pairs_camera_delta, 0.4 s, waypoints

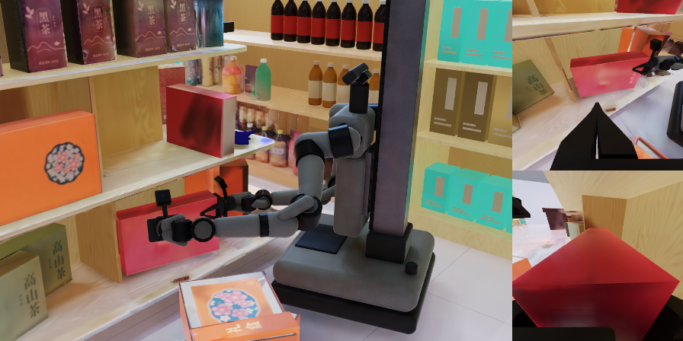R -206 141 2019, -88 17 -44, -47 -30 83, 80. L -280 165 1678, -29 1 96, 95 -10 29, 0. Base. Camera 1002, 0 -94 -34

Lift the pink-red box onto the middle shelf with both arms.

R: position x=+32 y=-20 z=-23 rotation rx=-0.5 ry=-4.4 rz=+0.0 grip=-41 | L: position x=+0 y=+0 z=+0 rotation rx=-0.4 ry=+0.5 rz=+0.0 | base forward=+0 left=+0 turn_left=+0.0
